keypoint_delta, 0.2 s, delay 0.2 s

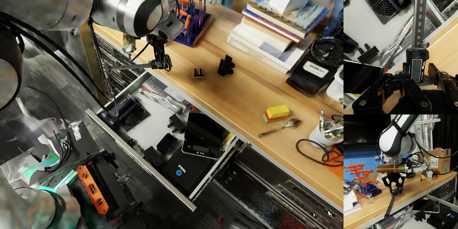R -49 623 549, 3 100 1, -8 -1 100, 42. Camera 1052, -1 88 47, 100 2 0

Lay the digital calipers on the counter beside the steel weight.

R521523584478499539507501455
